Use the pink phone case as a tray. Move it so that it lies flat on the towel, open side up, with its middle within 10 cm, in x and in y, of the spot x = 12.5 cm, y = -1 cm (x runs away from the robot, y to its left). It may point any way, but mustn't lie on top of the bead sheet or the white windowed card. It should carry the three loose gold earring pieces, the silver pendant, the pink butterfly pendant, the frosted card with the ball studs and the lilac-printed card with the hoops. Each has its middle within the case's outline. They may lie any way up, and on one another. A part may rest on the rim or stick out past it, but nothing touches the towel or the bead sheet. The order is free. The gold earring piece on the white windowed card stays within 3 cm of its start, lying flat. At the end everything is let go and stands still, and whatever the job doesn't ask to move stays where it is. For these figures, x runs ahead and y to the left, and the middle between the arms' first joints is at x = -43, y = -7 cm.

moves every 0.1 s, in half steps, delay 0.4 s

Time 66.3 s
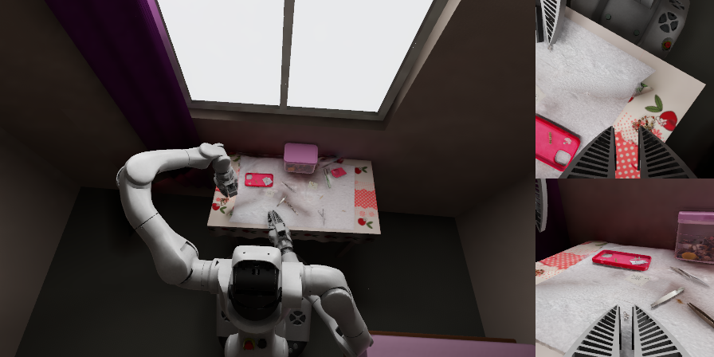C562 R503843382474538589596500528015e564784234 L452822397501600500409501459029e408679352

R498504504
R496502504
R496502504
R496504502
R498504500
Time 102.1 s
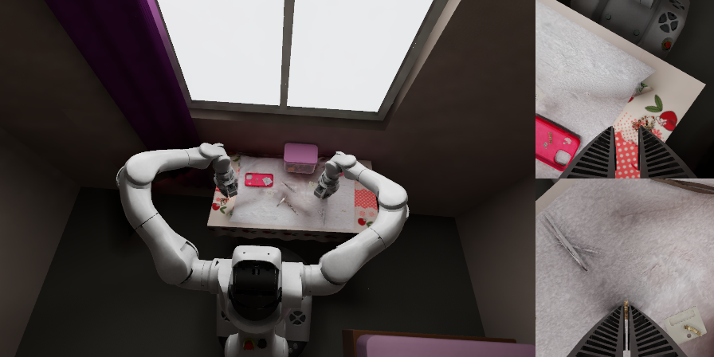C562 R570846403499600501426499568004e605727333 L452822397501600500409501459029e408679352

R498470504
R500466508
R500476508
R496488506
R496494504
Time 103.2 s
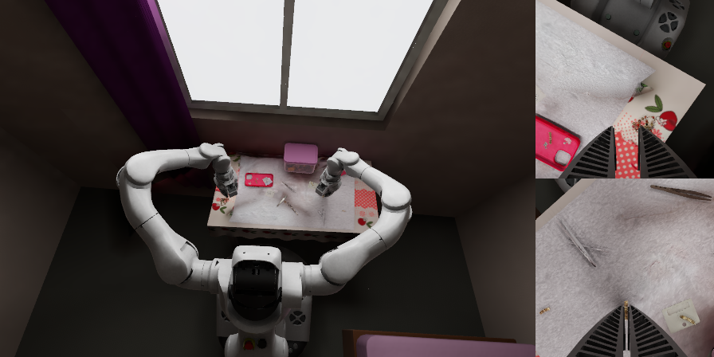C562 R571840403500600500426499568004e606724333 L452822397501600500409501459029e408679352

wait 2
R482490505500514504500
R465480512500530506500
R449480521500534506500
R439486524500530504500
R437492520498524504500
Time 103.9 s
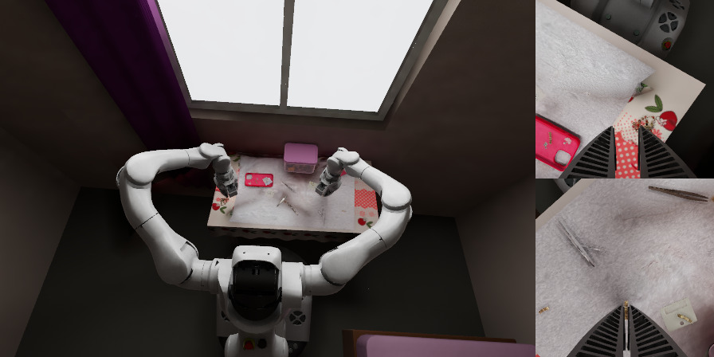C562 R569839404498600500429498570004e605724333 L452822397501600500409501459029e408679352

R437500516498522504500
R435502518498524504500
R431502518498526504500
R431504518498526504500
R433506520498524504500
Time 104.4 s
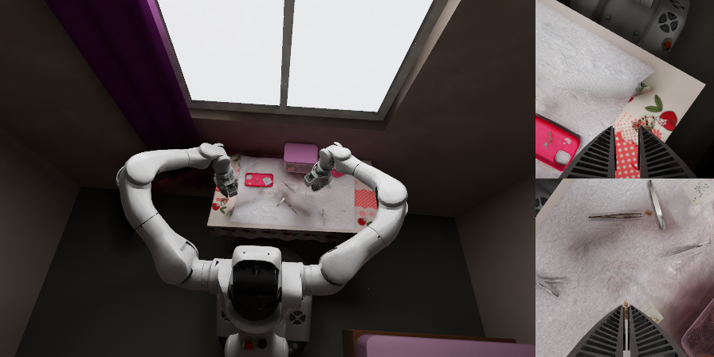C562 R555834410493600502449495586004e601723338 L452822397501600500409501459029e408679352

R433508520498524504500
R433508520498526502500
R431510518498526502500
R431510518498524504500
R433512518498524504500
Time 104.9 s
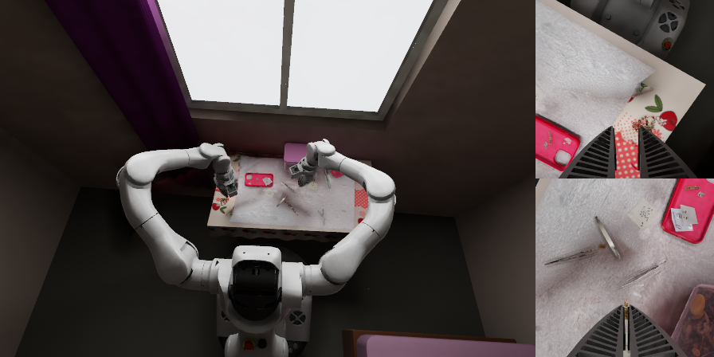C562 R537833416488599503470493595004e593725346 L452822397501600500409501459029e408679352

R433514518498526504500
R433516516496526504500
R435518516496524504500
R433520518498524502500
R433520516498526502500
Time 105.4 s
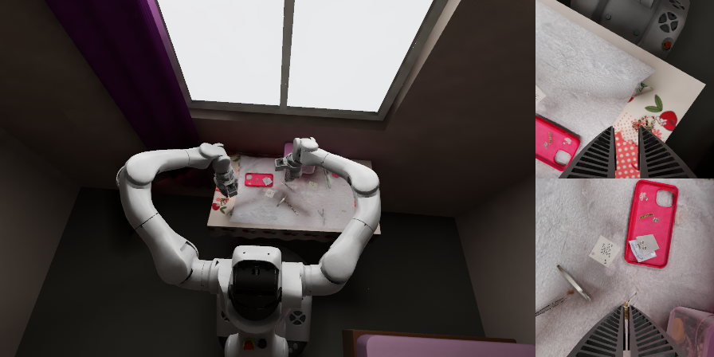C562 R519832422484599506492493599004e582728353 L452822397501600500409501459029e408679352

R431522514498526504500
R435526514496526504500
R442528509496522502500
R464522502498514502500e456534501
R470522500498516502500e466534496
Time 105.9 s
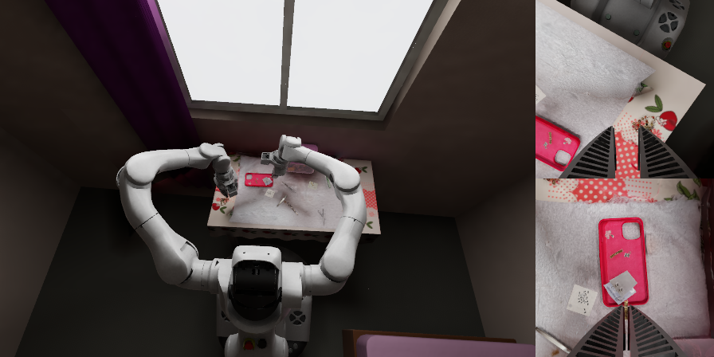C562 R502834428481598509515494599004e567734358 L452822397501600500409501459029e408679352

R478528501498520502500
R476526499496520502500
R482522497496516502500
R486522497498518502500
R492522494498518502500
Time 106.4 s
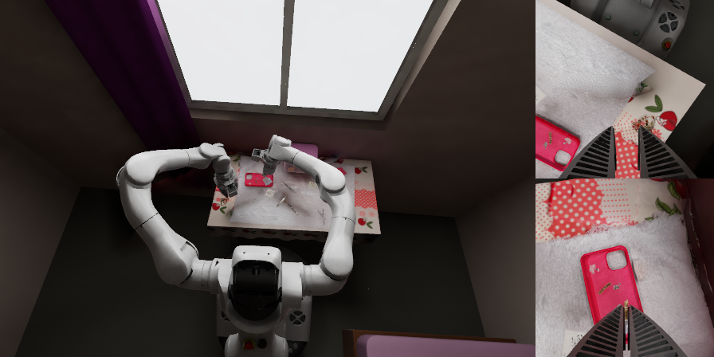C562 R491837432479597512532495595004e556741358 L452822397501600500409501459029e408679352

R496524492496518502500
R496520494496516502500
R498518492498512500500
R500518492
R499520490e500498500
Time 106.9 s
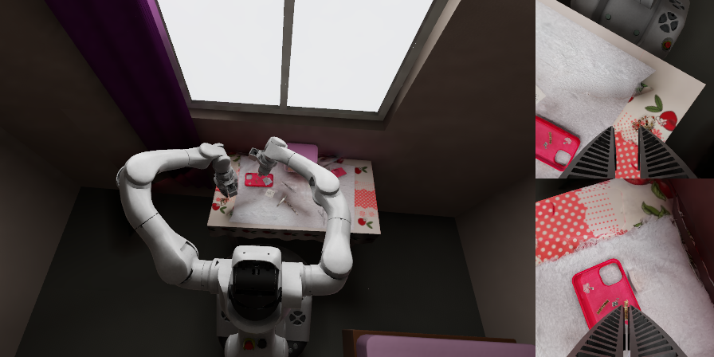C562 R488840433478597514546498589004e550746358 L452822397501600500409501459029e408679352

R500518494e502494502
R502504506
R502498504
hold
hold
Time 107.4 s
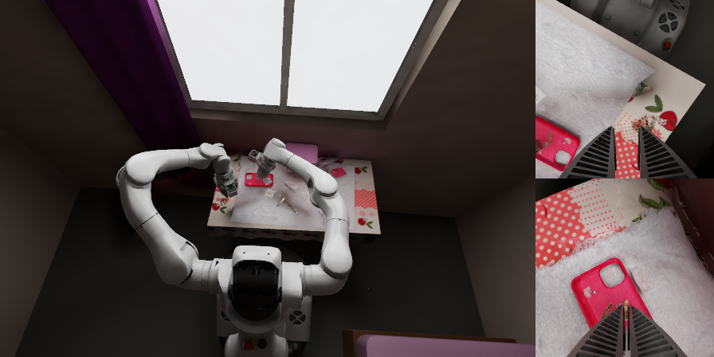C562 R487844432478597514551499586004e549748357 L452822397501600500409501459029e408679352

R504502500
R504502500
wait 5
R500500500500500500510
R500500500500500500510
R500500500500500500507
hold
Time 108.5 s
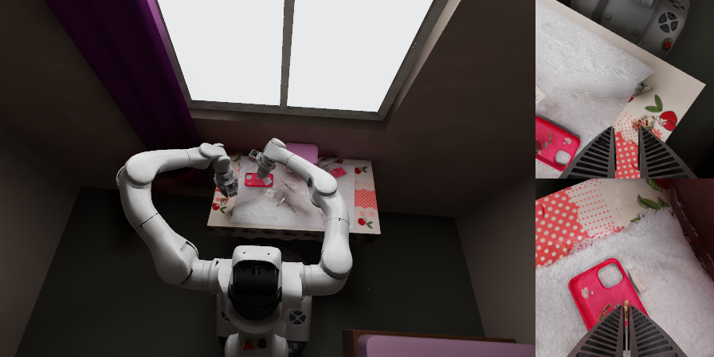C562 R487844432479597514551499586004e549747357 L452822397501600500409501459029e408679352

hold
hold
R508486498
R514472493
R535466486500498500500
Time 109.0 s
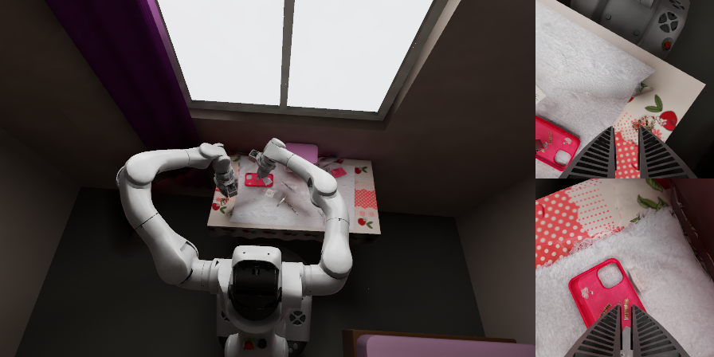C562 R487844432479597514551499586012e551746357 L452822397501600500409501459029e408679352

R555468479498496498500
R559472481498496496500
R559478477498496496500
R563484472498496496500e568466494
R570486470498496496500e572464490
R544480493
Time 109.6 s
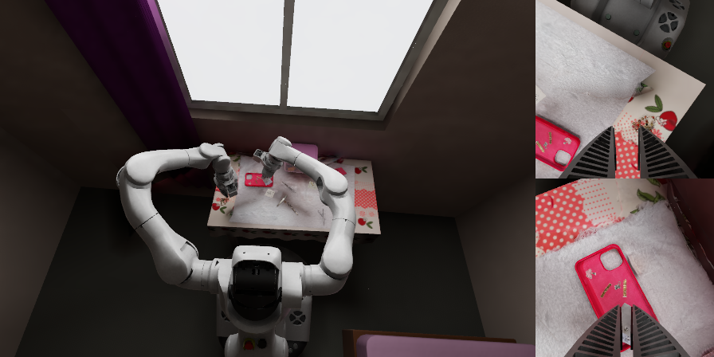C562 R496837428480597513549498587012e560743357 L452822397501600500409501459029e408679352

R541486490502498500500
R553494475498496498500
R567494472498494496500e559468481
R543492488e539470488
R539486490
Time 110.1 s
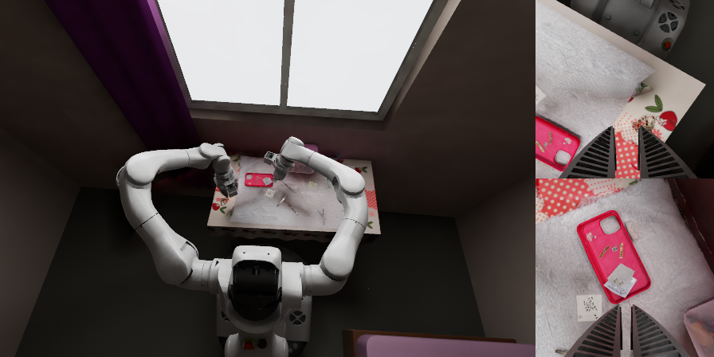C562 R510834422483598511546498589012e574737355 L452822397501600500409501459029e408679352

R553490481500496500500
R569496472498496496500
R541492488
R539494488502496498500
R555498479500494498500e540474472
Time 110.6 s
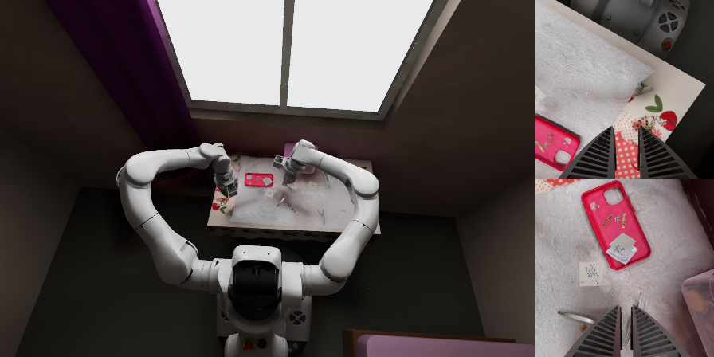C562 R524834415485599508542499591012e585732351 L452822397501600500409501459029e408679352

R567496472500496498500e546472465
R540488492
R539492490500496498500
R555498479498494496500
R565496476
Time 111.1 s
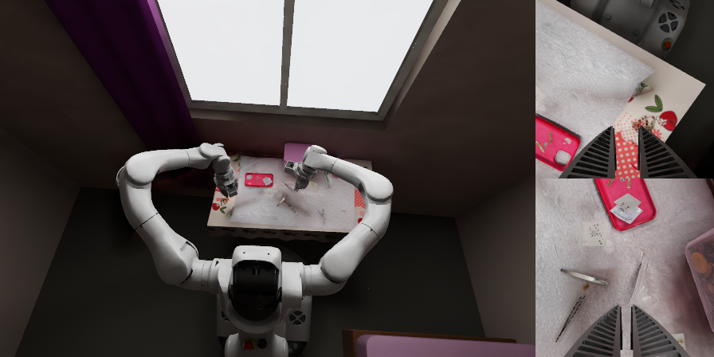C562 R538834409488599507539498592012e594728344 L452822397501600500409501459029e408679352

R539494488
R541498486500496498500
R555500477500494496500
R565500474500494498500
R539496488
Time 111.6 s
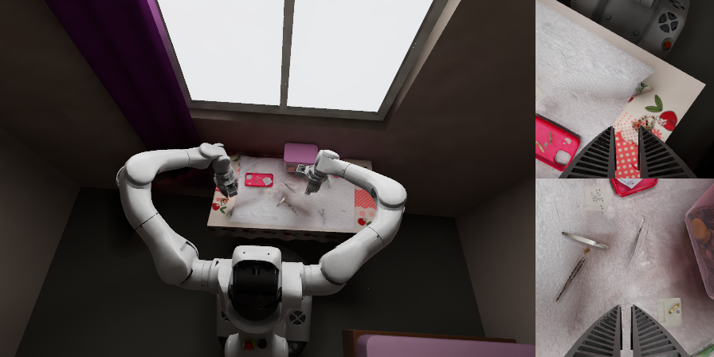C562 R550834404490599506537498593012e602725337 L452822397501600500409501459029e408679352

R539496486500498498500
R553500479500496496500
R565502474500494498500e527508450
R539498486e518510465
R539502480500498500500
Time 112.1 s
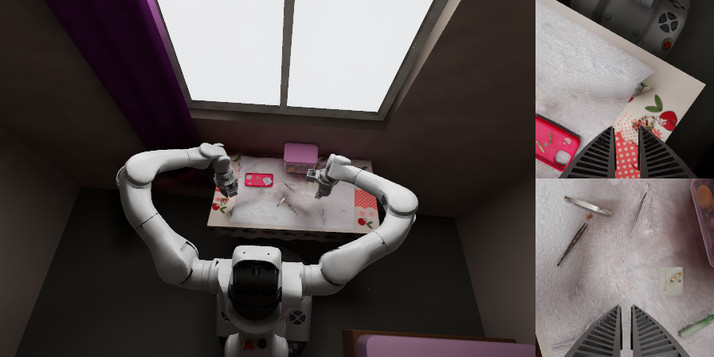C562 R563834398493600504533498594012e609723328 L452822397501600500409501459029e408679352

R553506475498496496500
R565504472498496496500
R539500488
R539502488500496500500
R547506481500494498500
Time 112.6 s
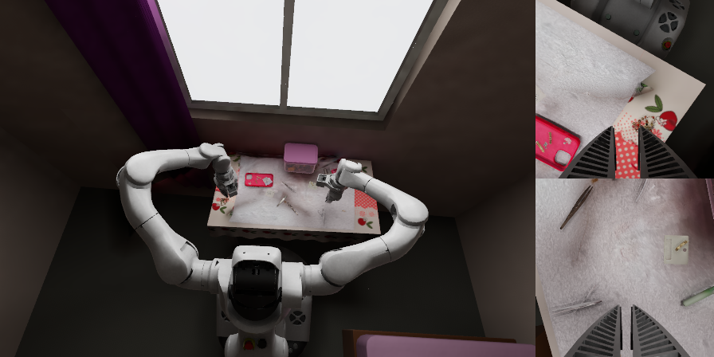C562 R577836392496600503530499595012e613724319 L452822397501600500409501459029e408679352

R549506481
R537502486500498498500
R527502490
R522504493500498498500
R520506495
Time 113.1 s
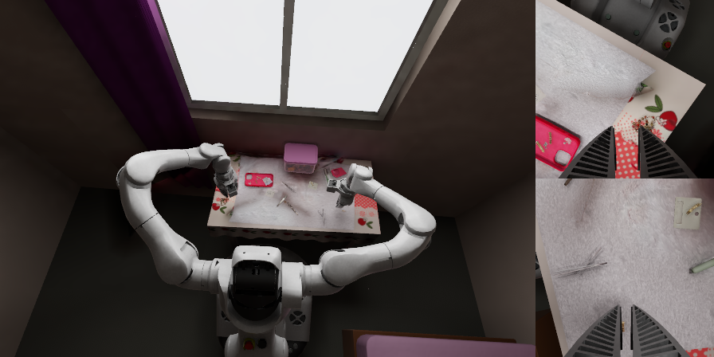C562 R589837387497600502527499596012e616725311 L452822397501600500409501459029e408679352

R518506493500496498500
R516504495
R512504495e500484500
R510504497e500482504
R509490516502498498500
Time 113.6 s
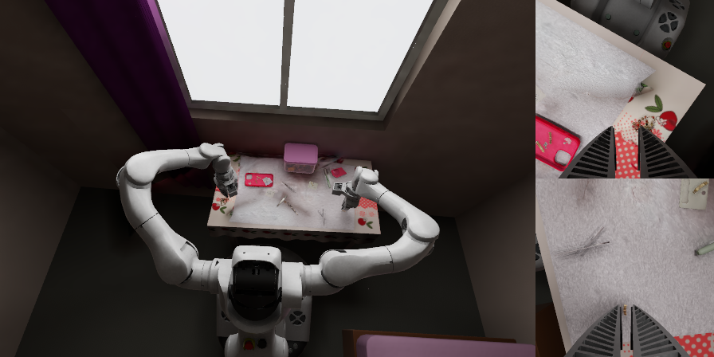C562 R595839384499600502525499597012e617726307 L452822397501600500409501459029e408679352

R508496508
R508502496
R504500498
hold
hold
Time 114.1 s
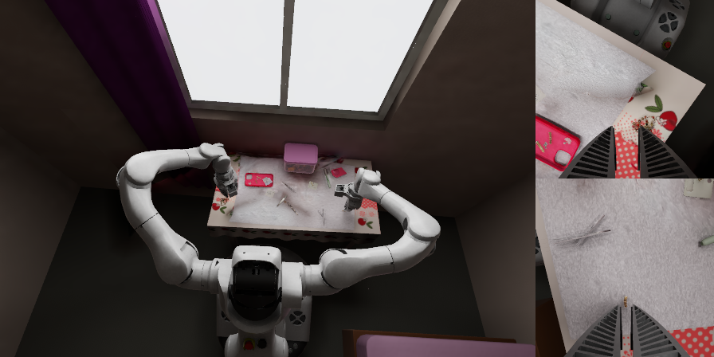C562 R597840383500600501524499597012e617724307 L452822397501600500409501459029e408679352

hold
R496510502
R492520502
R488522499
R492520498500502500500
R494516498
R496514496498504500500e497490514
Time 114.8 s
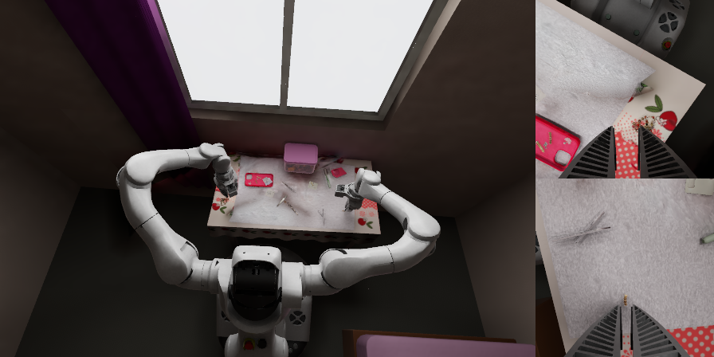C562 R597841384500600501524498597012e617724307 L452822397501600500409501459029e408679352

R496512498e497486514
R500504506
R498502506
R498506500
R498508498
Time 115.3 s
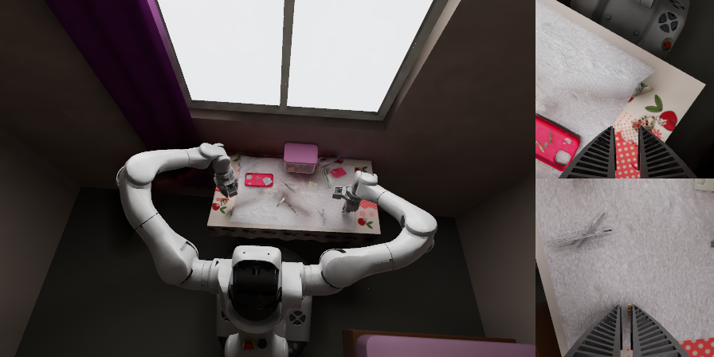C562 R596845383500600500526499597012e617724310 L452822397501600500409501459029e408679352

R498508496
R498506496e498486508
R496506496e498484508
hold
R498502502
